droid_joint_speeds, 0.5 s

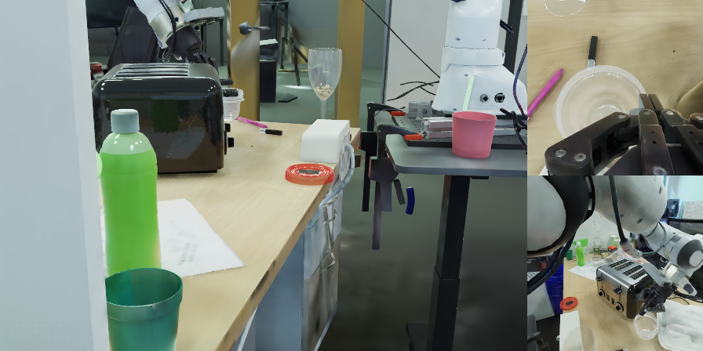R joints -16 56 16 -72 -5 90 17, 576 -20 110, -58 18 -79, 32 95 -2, 4. Camera 355 1415 344, 7 -95 -29, -100 -8 0

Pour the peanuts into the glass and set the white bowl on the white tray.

[0.00, 0.05, 0.00, 0.02, -0.01, 0.03, -0.01, 1.00]
